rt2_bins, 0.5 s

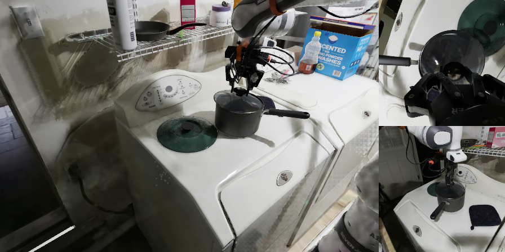R 538 -102 162, 0 8 -100, 86 51 4, 55. Camera 10 526 567, 66 -48 -58, -59 -81 1

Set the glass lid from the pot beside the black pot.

0 126 133 167 120 128 129 210
